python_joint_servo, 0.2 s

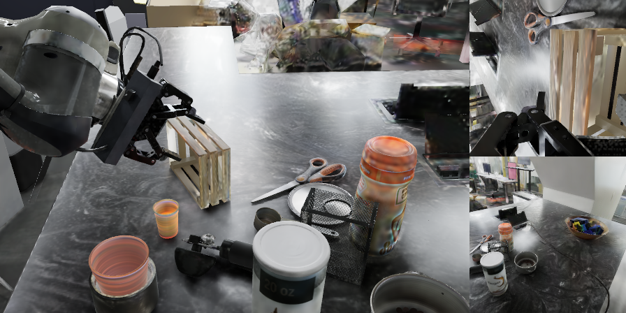R joints 4 2 44 -137 -102 152 33, 435 413 104, 77 18 -61, -59 -15 -79, 74. Camera 353 -280 494, 20 83 -52, 97 -23 0
arm.servo_j([0.072, 0.033, 0.764, -2.388, -1.775, 2.651, 0.574])
arm.gripper.move(0.074)

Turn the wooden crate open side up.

arm.servo_j([0.082, 0.095, 0.770, -2.346, -1.891, 2.594, 0.651])
arm.gripper.move(0.065)
